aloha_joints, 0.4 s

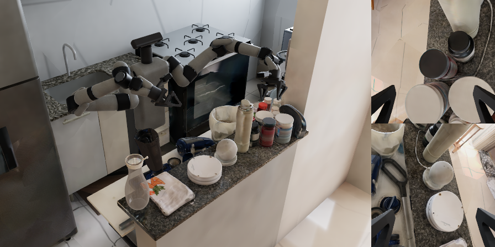R joints 37 94 106 -140 79 37 -56, 358 -129 430, 46 66 -59, 86 -16 49, 89. L joints 36 132 60 -80 68 -9 -74, 553 312 379, 35 -56 -75, -93 -7 -37, 89. Camera 1431 -1022 1284, -62 55 -56, 67 75 0
[0.629, 2.309, 1.042, -1.402, 1.192, -0.158, -1.296, 0.99, 0.650, 1.636, 1.851, -2.437, 1.371, 0.645, -0.985, 0.99]

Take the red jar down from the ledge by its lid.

[0.796, 2.622, 0.944, -1.037, 1.495, -0.126, -1.503, 0.99, 0.685, 1.700, 1.782, -2.402, 1.605, 0.662, -0.790, 1.00]
